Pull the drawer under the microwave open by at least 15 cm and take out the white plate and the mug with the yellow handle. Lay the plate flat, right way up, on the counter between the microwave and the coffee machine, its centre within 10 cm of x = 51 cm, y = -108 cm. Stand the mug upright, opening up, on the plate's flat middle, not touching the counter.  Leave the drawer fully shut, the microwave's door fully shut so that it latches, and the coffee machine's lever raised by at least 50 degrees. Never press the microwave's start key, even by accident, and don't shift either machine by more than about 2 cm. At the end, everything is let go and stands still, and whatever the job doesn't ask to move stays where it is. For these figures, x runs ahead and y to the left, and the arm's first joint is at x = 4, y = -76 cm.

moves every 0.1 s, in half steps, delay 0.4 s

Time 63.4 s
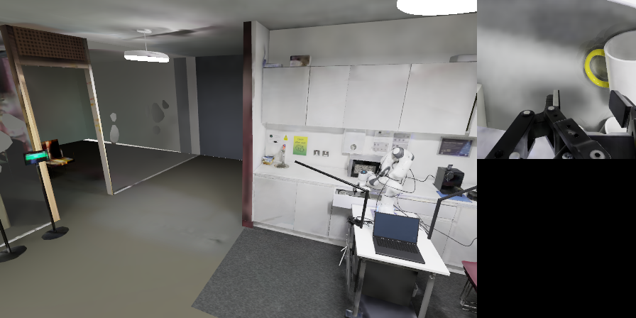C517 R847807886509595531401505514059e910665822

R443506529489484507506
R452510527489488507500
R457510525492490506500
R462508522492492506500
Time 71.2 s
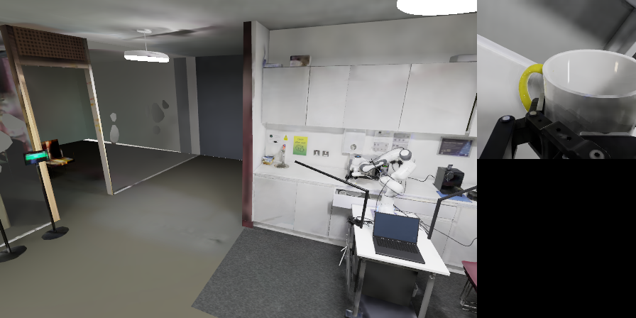C517 R829775904497598521401499489083e924674825

R530484574497496495490e475492522
R531482578497496495490
R536482590497496495490
R530482574498496493490
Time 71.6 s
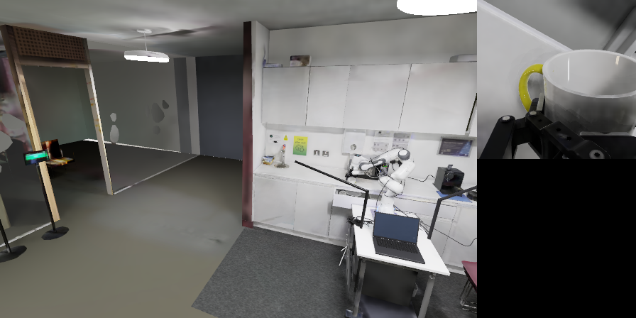C517 R833775914496598520401499488083e923675828

R532488576498496493490
R531492572498496493490
R531494572498496493490
R528504559498496493490
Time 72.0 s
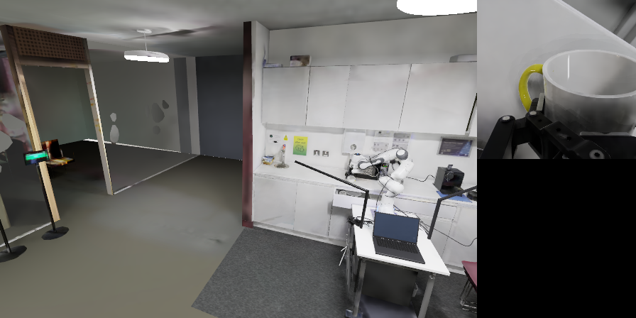C517 R837775925496598520401498488083e922677833

R521510542497496495490
R517514528499496496490
R512512522
R511508520
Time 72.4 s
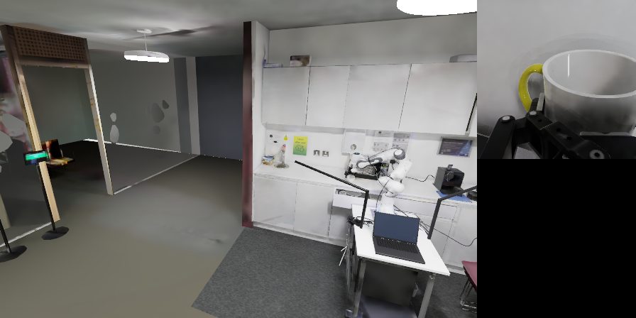C517 R840776935496598519401499488083e920679838

R508500521
R507498519
R505498518504494501490
R503496518
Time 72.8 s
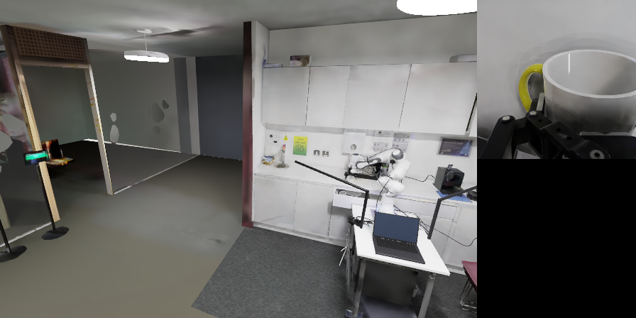C517 R842780938498598517401500489083e919680841

R504498516
R504502516
R504502514
R503502511
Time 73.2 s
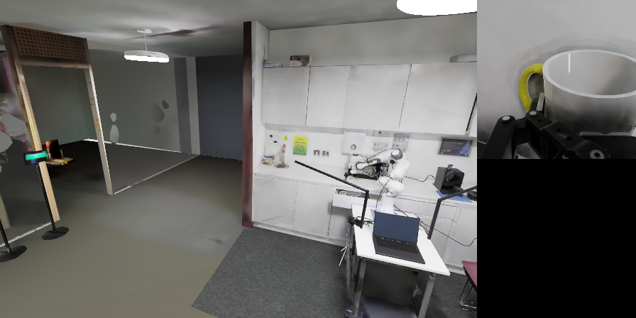C517 R843783938499598517401501489083e918680842

R503502509
R504502507
R504502507
R504502507
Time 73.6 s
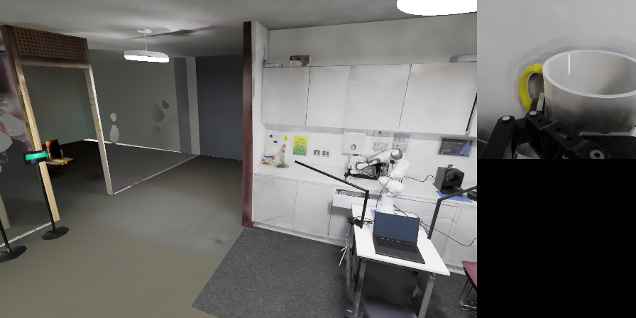C517 R843783939499598518401501488083e918681842

R505502506
R505502506
R505502504
R503502503
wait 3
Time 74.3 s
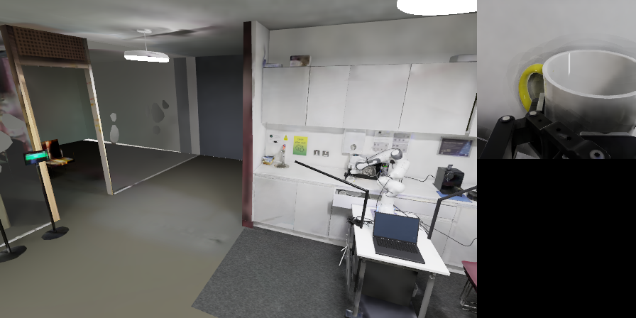C517 R843783940498598519401501487083e918681843

hold
hold
hold
R501500498498502499514
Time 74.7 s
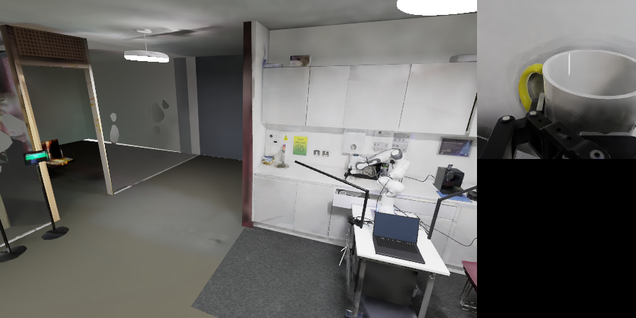C517 R843783941498598519401501486083e918681843

R499500498498502499505
R499490498498502499505
R499478498
R497452497
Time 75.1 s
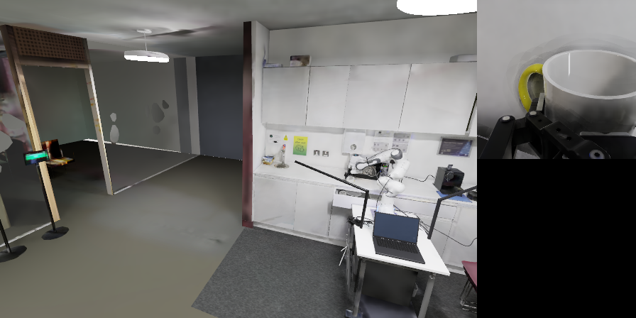C517 R843783941498598519401501486083e918681843

R497428495
R498404493
R505390489
R508386486497500495500
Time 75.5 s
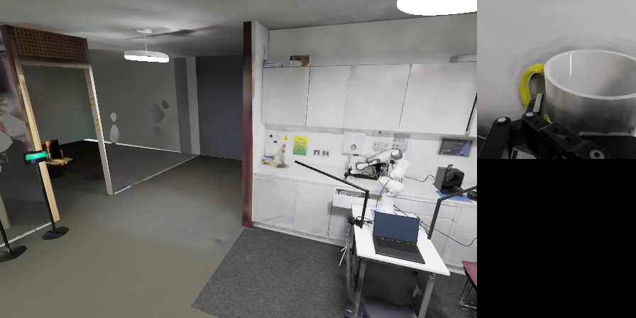C517 R843783941498598519401500486088e918681842

R511386484496500493500
R512418481496502493500
R512448481495502490500
R512472481495502490500
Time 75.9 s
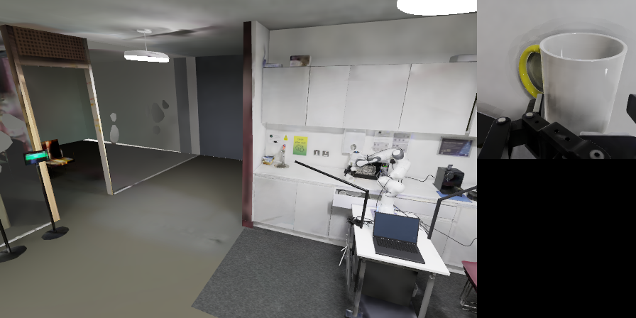C517 R841772943495598520401498486088e919679840

R512482481495502490500
R510482480496502493500
R510482482496502493500
R509484484496502493500
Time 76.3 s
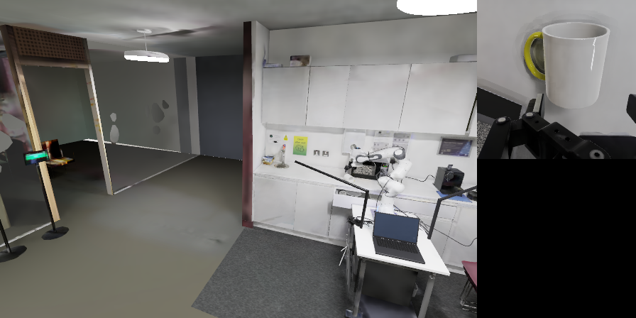C517 R841761943494598521401497486088e919678837

R509488490498502493500
R507494496
R504498499
hold
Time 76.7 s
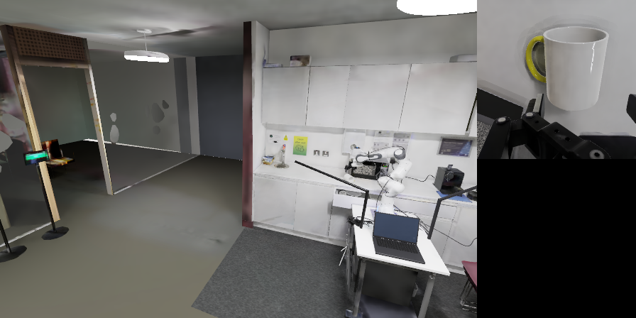C517 R842760941496598519401498486088e919677837

hold
hold
hold
hold
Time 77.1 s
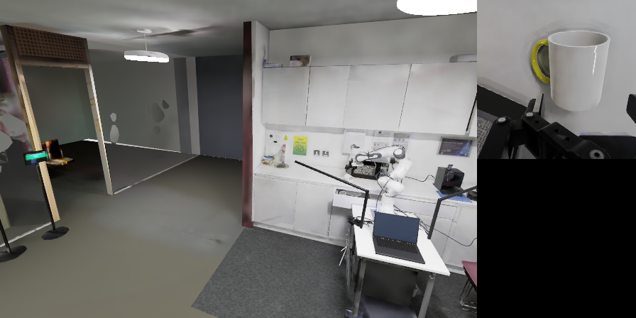C517 R843759940499598519401501487088e917675835

R496502501
R496502501501498502500e503504503
R494502505502494499500e501502502
R493500508506486495500e496498501
R491498516511478491500e487492500
R487496523517470484500e477486499
R483492530523462478500e466478496
R476490537529454473500e454470494
